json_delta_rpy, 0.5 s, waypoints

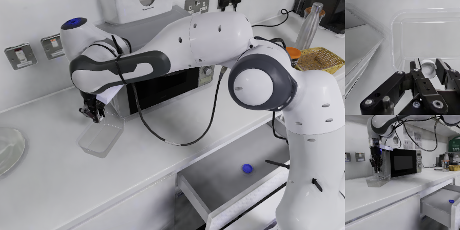R 620 314 87, 0 -1 -100, -57 82 -1, 29. Camera -54 444 741, 59 -38 -71, -53 -85 0

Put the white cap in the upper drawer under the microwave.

{"arm": {"position": {"x": -2.7, "y": -1.3, "z": 7.8}, "rotation": {"roll": 0.1, "pitch": 0.4, "yaw": 0.5}, "grip": 0.00}}
